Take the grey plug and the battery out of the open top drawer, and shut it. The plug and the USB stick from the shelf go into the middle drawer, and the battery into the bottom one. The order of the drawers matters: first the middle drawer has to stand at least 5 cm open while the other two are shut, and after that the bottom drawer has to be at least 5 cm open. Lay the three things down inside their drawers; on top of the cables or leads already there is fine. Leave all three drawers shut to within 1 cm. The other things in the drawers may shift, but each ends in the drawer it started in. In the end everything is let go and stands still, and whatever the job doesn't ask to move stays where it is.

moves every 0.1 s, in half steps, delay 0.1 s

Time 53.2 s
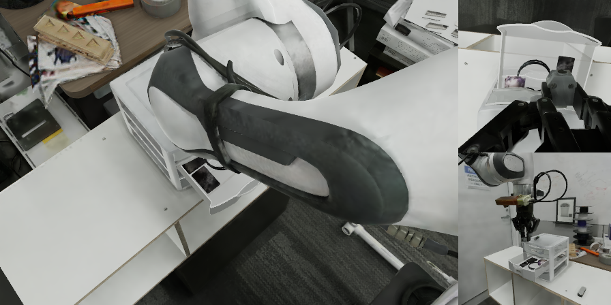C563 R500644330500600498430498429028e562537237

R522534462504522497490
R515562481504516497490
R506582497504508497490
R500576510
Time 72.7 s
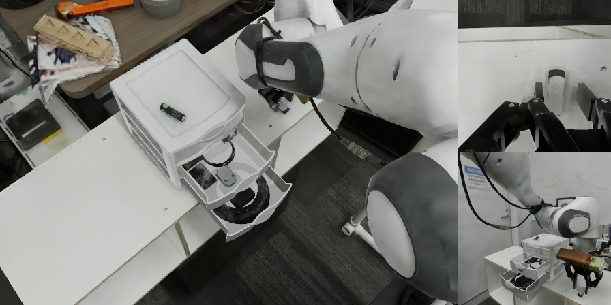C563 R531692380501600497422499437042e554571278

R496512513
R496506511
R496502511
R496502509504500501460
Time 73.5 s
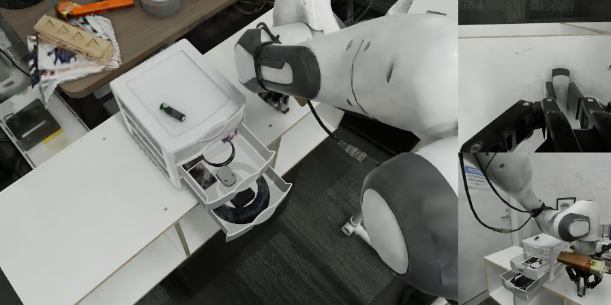C563 R530694382501600499422500437019e554572279

R500502500500500500483
R502502498500500500483
R502502498500500500483
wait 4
R501466496
R503428491
R504398467502500502490
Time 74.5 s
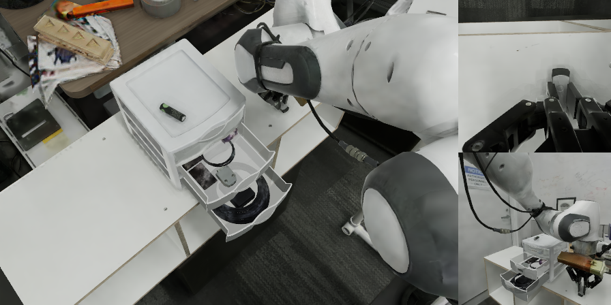C563 R530693383500600500422500437017e554571279

R506374440506500501490
R511366401506500501490
R512368374511498502490
R513404390508498501490
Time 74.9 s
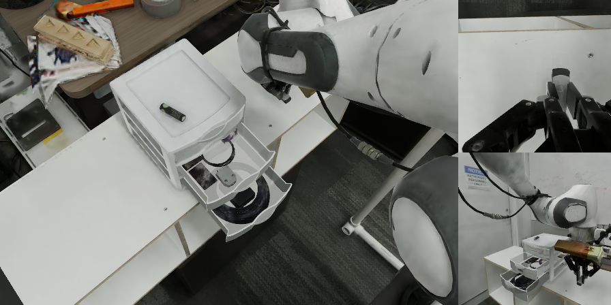C563 R530679379498600504422501437017e556562272

R517410381510500498490
R519410377512500498490
R504418377512502500490
R488426378510504500490
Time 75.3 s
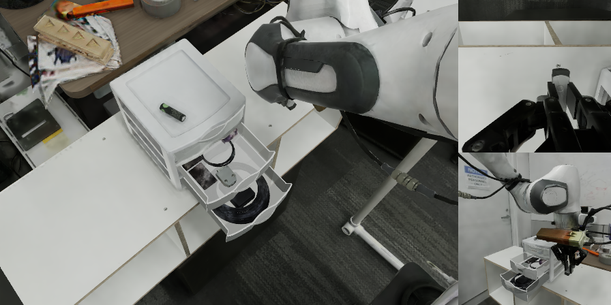C563 R529667366496600509424502436017e560548259

R483442395508504501490
R467462408506504501490
R453478419506504501490
R442488425506504501490
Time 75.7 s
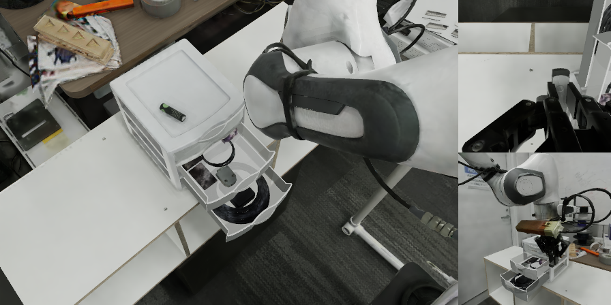C563 R524661353494599512424503435017e563540247

R434492427504504501490
R432492427504504501490
R432490429505504503490
R449498444504506501490
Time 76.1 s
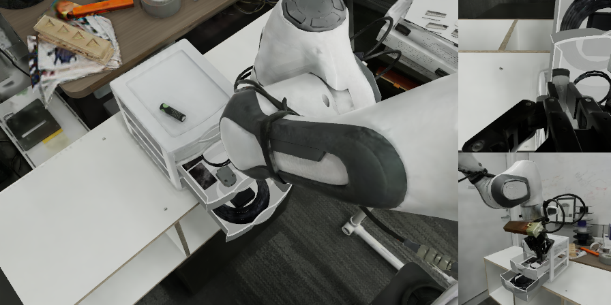C563 R513662344491599514424502435017e562539242

R468506457504506501490
R489518474504506499490
R501528486
R507534493
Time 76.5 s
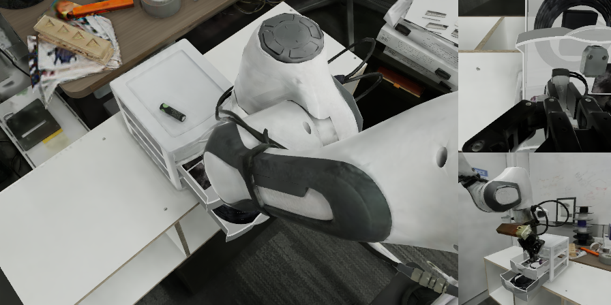C563 R507664338490598515423502436017e561539241

R506536497
R504534499
R502522500
R500518500
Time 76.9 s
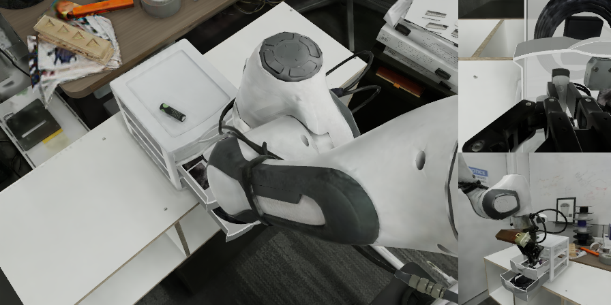C563 R507670338490598516423502436017e560540243

R500514500
R500514500
R500516500
R500516500
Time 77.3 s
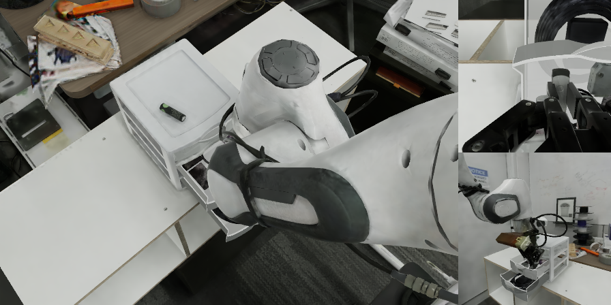C563 R507672338490598516423503436017e559541245

R500514498
R500508498
hold
hold
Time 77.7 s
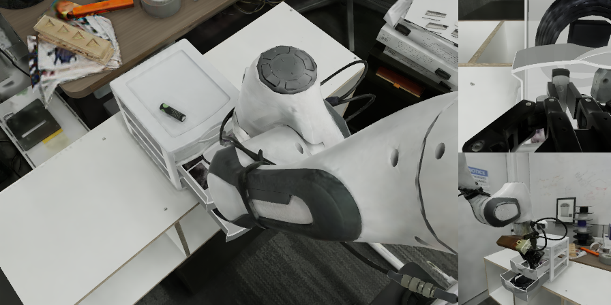C563 R507675338491598516423503436017e558541246

hold
R500496498
R500496498
R500496498
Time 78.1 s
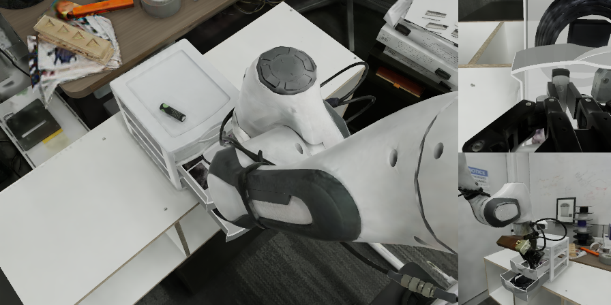C563 R507675338491598516422503437017e558541246

hold
hold
R502496500
R504496499
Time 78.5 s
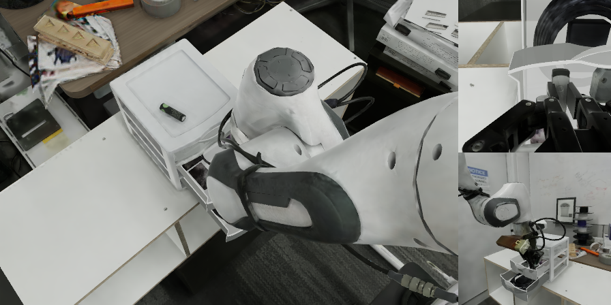C563 R507675338491598516422503437017e558541246

R504496499
R504496499
R504496499500498500514
R504498499500498500511
R504500497500498500511
hold
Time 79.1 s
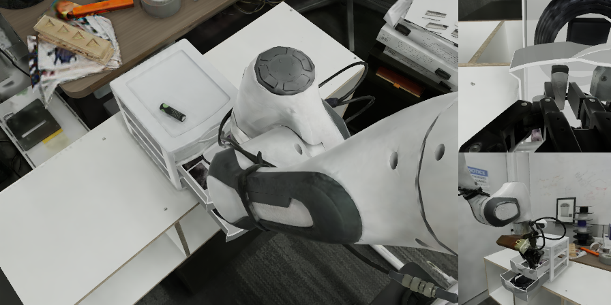C563 R507674338491598517422503438026e558541246

R502466498
R502432500
R503408491
R507396482
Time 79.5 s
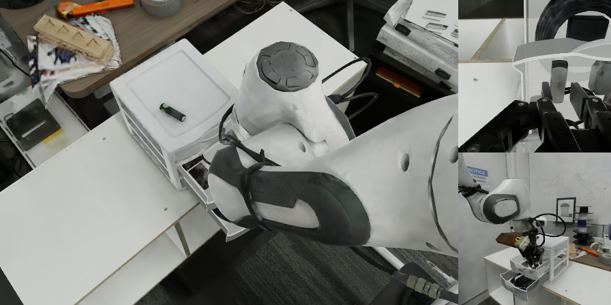C563 R507672338491598517422504438028e559540244

R516426454500500500500
R526460428502500502500
R528490418
R530502409503502504500
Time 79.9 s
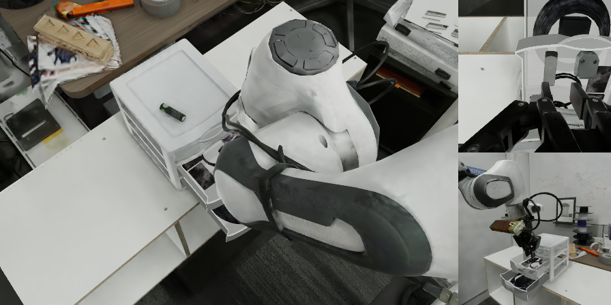C563 R509659333490598518423504436028e566535234

R530502409507502505500
R528500418507502505500
R525508424509502506500
R520516431510502508500
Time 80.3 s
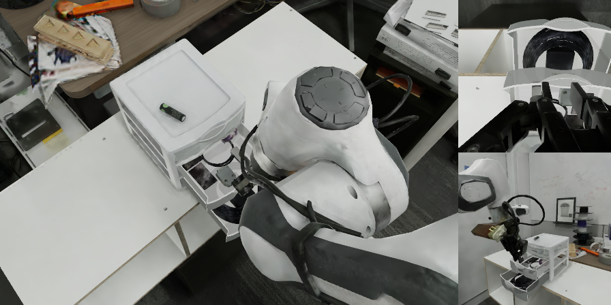C563 R514661321488597520423504436028e571533226

R512536453512502508500
R503550473512502508500
R491552497512502508500
R480550516512502508500
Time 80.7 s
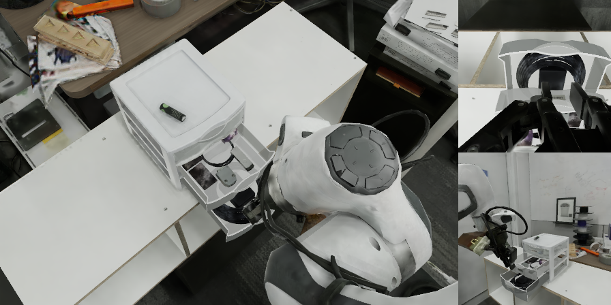C563 R516665313484595526423505436028e574532222

R466538539509502506500
R455528553507502507500
R444518571507502505500
R432514583507502505500
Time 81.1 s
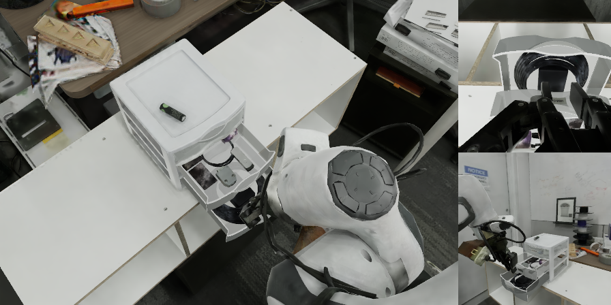C563 R514669315481593530423505437028e570533227

R443514569
R443516569503502504500
R447516566503502504500
R447514564
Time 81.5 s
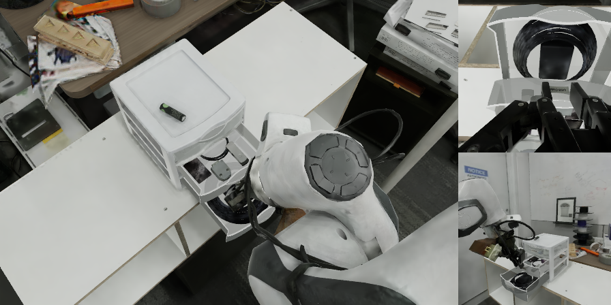C563 R507669323479592533423506436028e565535233

R457514552
R460514548501502504500
R463514543
R465514543501502504500
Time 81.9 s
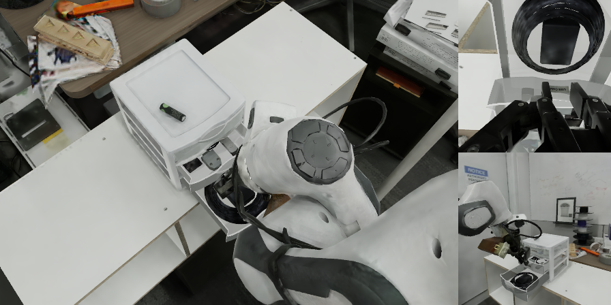C563 R503669329479591535423506436028e562537237

R471514542
R473514539501502504500
R475514539
R474514537
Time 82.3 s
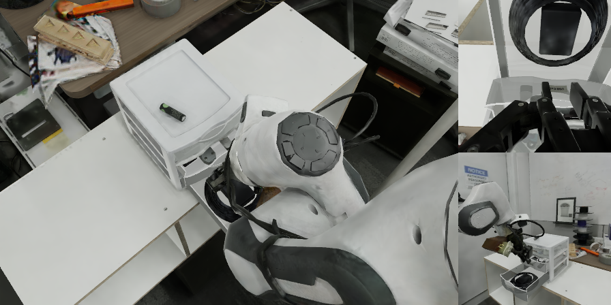C563 R500669331478591535423506436028e561538239

R476514537503502504500
R479514532
R483514528
R486514523
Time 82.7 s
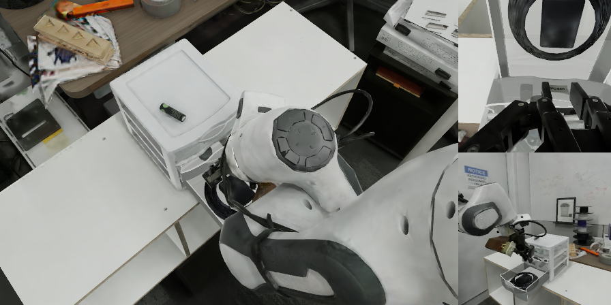C563 R499669334477590536423506437028e559539241

R487512521
R487512521
R489512518
R492510512
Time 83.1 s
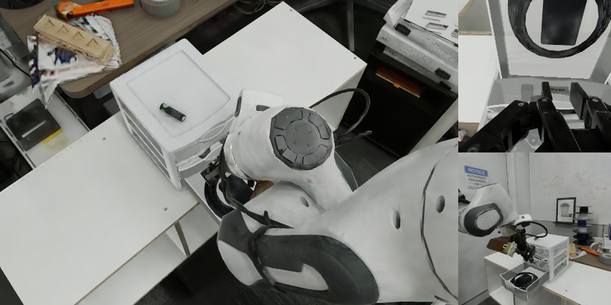C563 R498670335477590537423506437028e559539242

R495506507
hold
hold
R504496497
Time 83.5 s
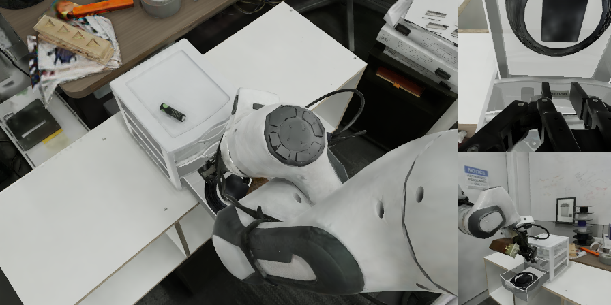C563 R496671337477590537422505438028e557541244

R504496497
R504496497
R504496497
R504496497
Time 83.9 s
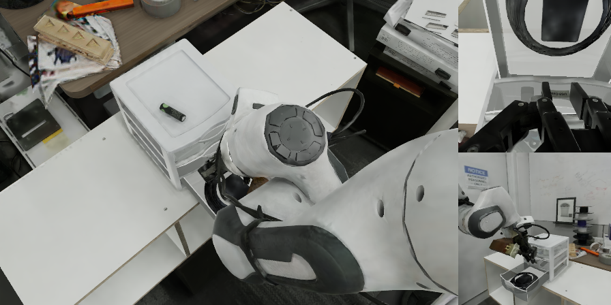C563 R496671337477590537422505437028e557541244

R504496497
R504496497
R504496497
R510494488
R515494481
R522492474
R525494467
R520462462486500492500
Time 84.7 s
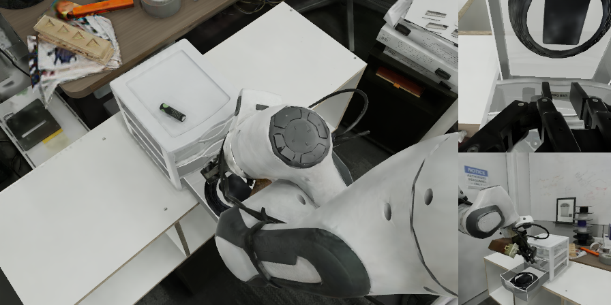C563 R498671336477590537422505437028e558540243

R515432457475500484500
R503396461468500479500
R494372469468502479500
R485366482470502481500
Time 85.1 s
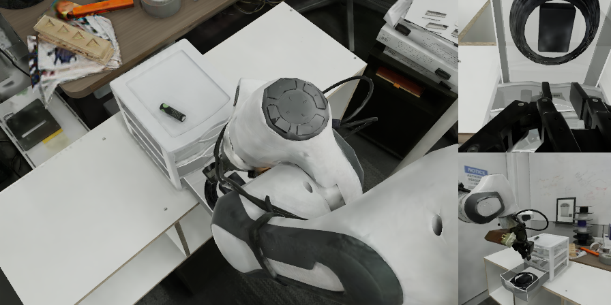C563 R500665332482594528423504437028e562537237

R476374492471504483500
R457404512475496484500
R443432531477486484500
R447468532483486487500
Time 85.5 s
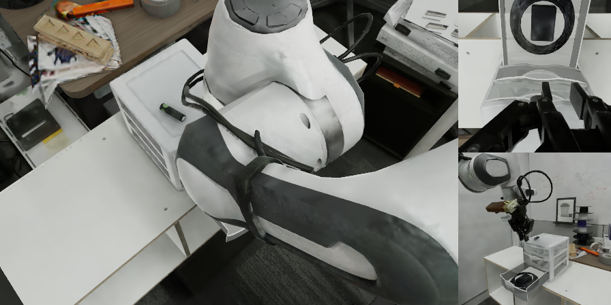C563 R498644330490598515424502435028e567534229

R437494548486482488505
R433512557486478488505
R432516561486476488500
R444516551488482490500
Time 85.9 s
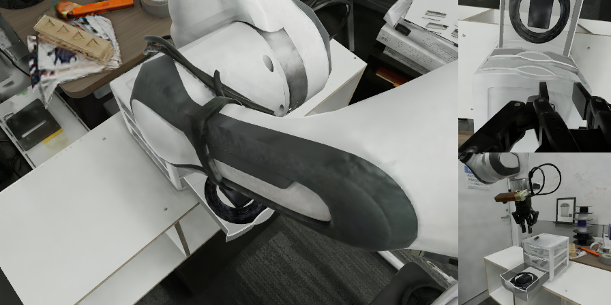C563 R490637335494600508432502427033e562537236

R448514548490486490500
R454512541492488489500
R458508536492488491500
R463508533494490491500
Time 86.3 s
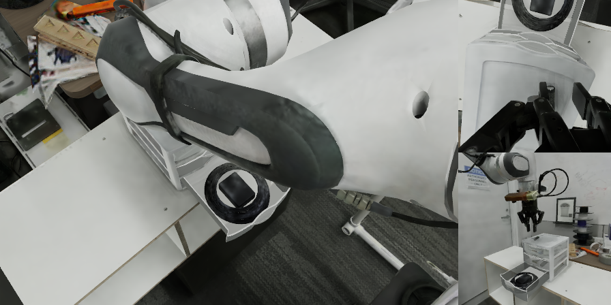C563 R484638341496600504439500421033e556541245

R468510528494492491500
R474510525494492491500
R476512523496494491500
R478510522497494492500
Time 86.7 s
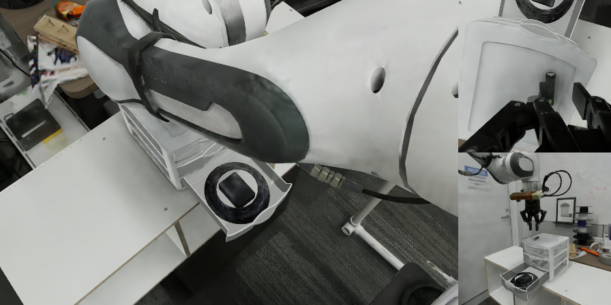C563 R480637345497600501443500418033e552545249

R479512520497494492500
R483512517497496492500
R488512512497498492500
R492512510499500492500
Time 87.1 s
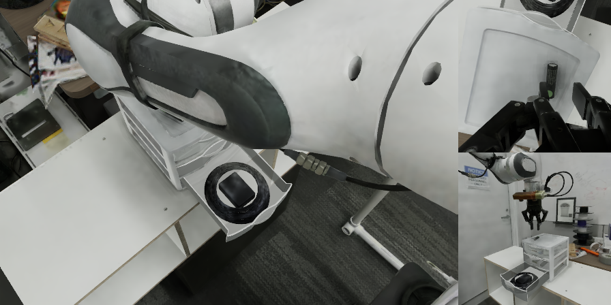C563 R478637347498600500446499416033e550547252

R493512507499500492500
R495510505499500492500
R497510505499500492500
R499510504501502494500
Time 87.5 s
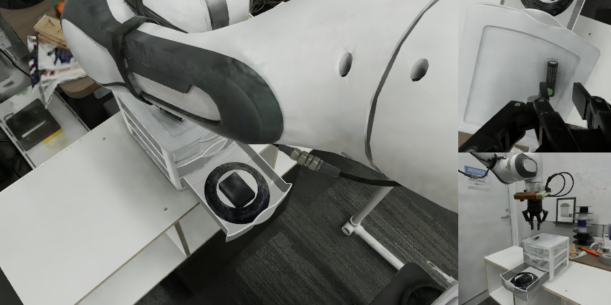C563 R477638347498600499446499416033e550548253

R501508506
R503504506
R505500503
R504498501
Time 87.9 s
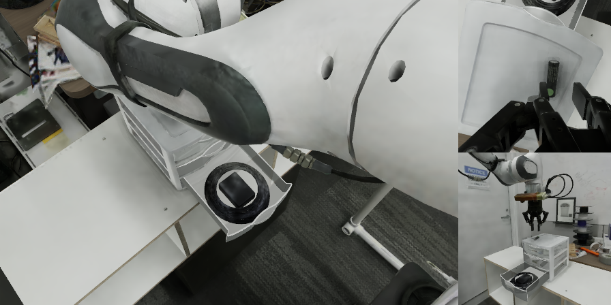C563 R476639347500600499447500415033e548549254

R504498499
hold
hold
hold
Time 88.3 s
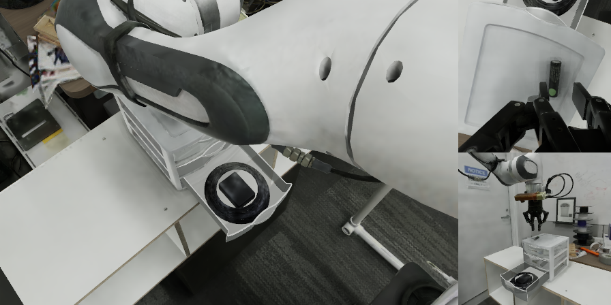C563 R476639348501600500445500416033e548549254

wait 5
R503526495
R503552493
R503560495
R500556500
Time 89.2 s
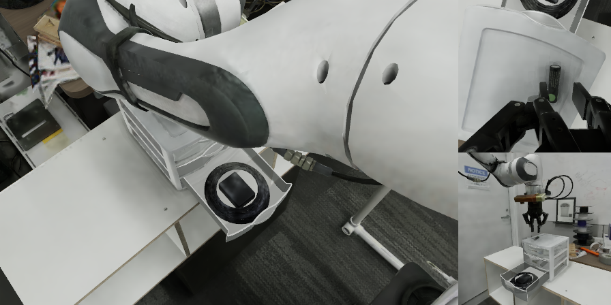C563 R477642347502600499445500416033e548549254

R497548505
R495542507
R494530509
R494522509
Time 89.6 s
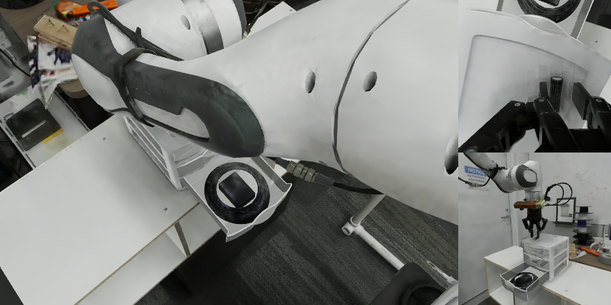C563 R478648346502600498445500416033e548550254

R494514509
R494510509
R494510509502500502467
R494510509502500502467
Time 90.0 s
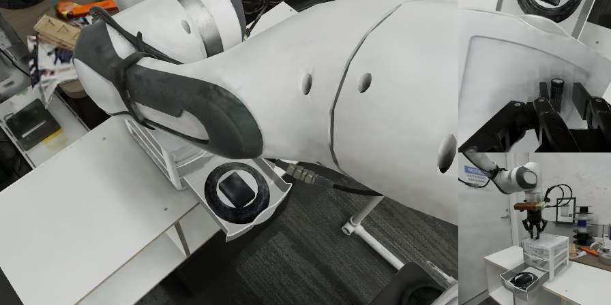C563 R478649346502600499445500416032e547550255

R494508509502500502469
R495506507500500502479
R499504504500502500486
R498504502500500500487
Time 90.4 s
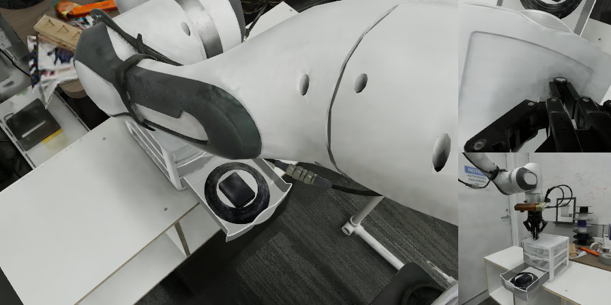C563 R477650347501600500445500416013e547550255

R498504502500500500487
R498504502
R498504502
R500504502
R500504502
R495480505
R489454508
R514454489500508500490
R540458464498514498490
R569468441498518498490
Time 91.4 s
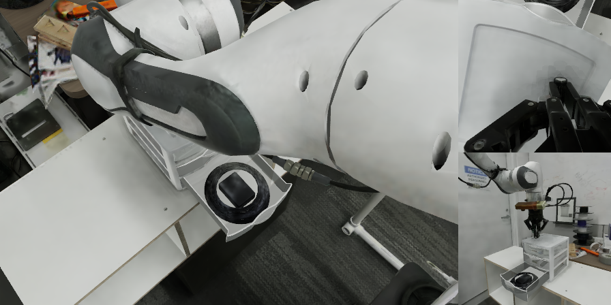C563 R476648348500600501444501417013e547550255

R564472440496514499490
R573470430498516500490
R576472425500518502490
R585474418500522502490
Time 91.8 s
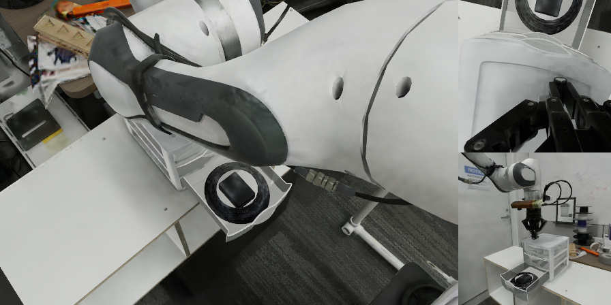C563 R484647344502600499437501422013e551546250

R568474429501516504490
R572474426501518504490
R575476421501520504490
R584478416501522504490
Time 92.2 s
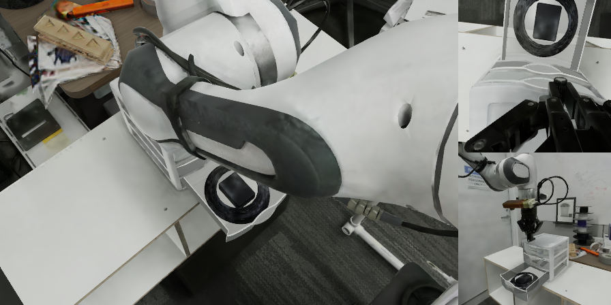C563 R493647336503600499431501428013e557541243

R567478431501516504490
R562500436501514504490
R556524441501514504490
R543554454501510504490
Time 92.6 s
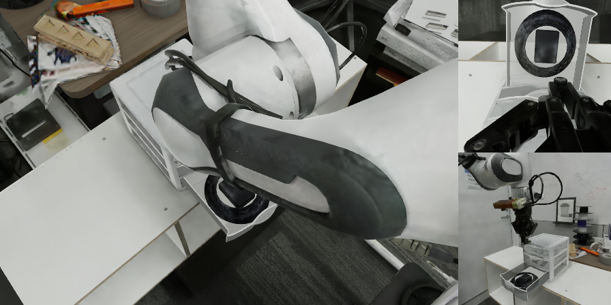C563 R502648329503600499425501434013e562537237

R529570466501506504490
R516566477
R507570484
R504576491
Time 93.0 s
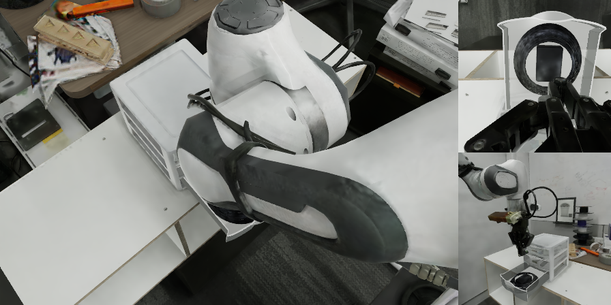C563 R506659325502600499423501436013e562537237

R503570495
R501568496
R500562498
R500552498
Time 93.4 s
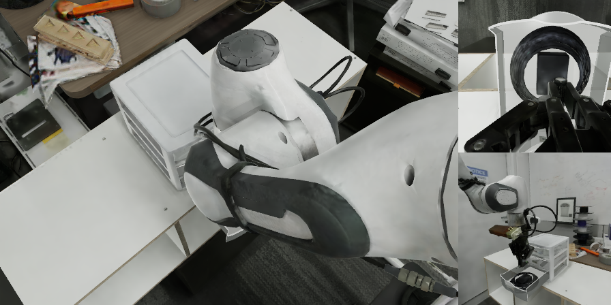C563 R506671325502600500423501436013e559539242

R502544498
R502526498
R501518496
R501512496
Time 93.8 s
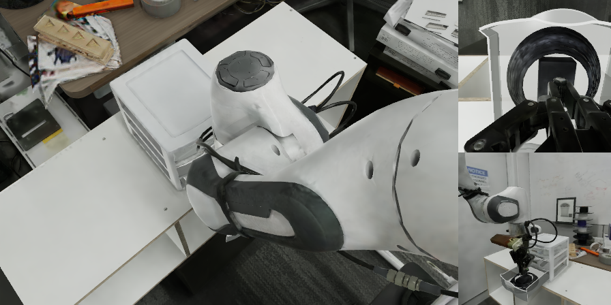C563 R506679325502600500424502436013e556542246

R501510496
R501510496
R501510496
R501510496
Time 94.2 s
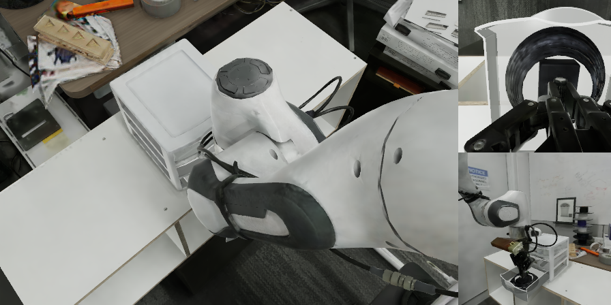C563 R506683326502600500424502436013e554543248

R501510496
R501502496
R501496496
R501492496
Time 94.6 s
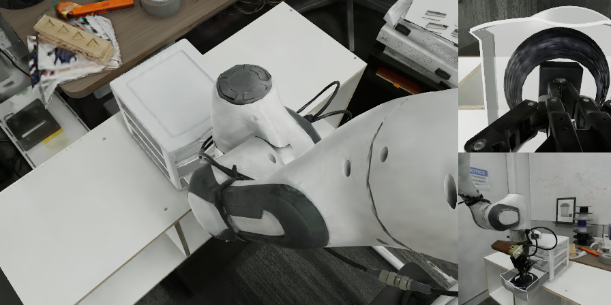C563 R506685326502600500424502436013e553544249

R501492496
R501492496
R501492496
R499492494
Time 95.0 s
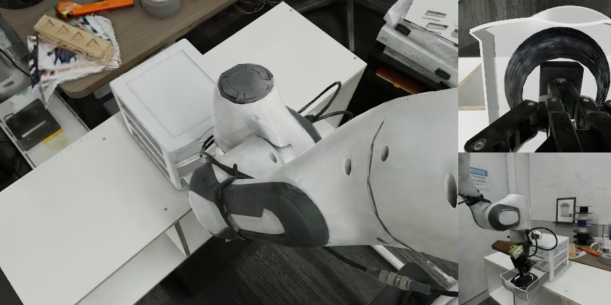C563 R506685326502600500423501437013e554544250

R499492494
R499492494
R499492494
R501492494
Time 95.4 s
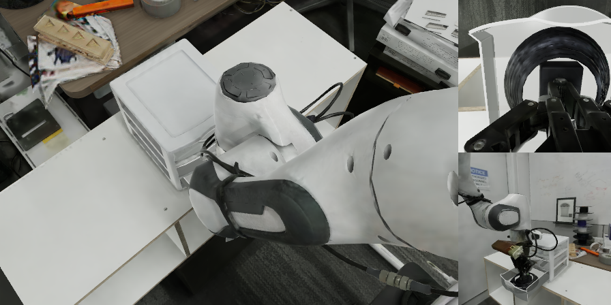C563 R506685326501600499422500437013e554544250

R501494496
R502496498
hold
hold
